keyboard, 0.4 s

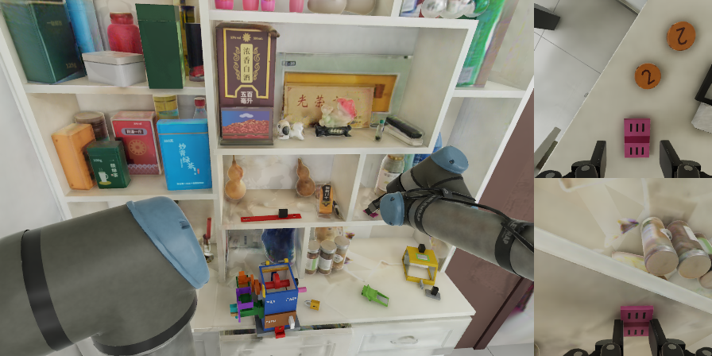R 365 547 767, -31 84 44, -82 0 -57, 25. L -315 775 562, 10 99 8, -62 0 78, 48. Camera 817, 2 50 87, 100 -3 0

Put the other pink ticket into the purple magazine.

R> x25 L> d1 f8 w4
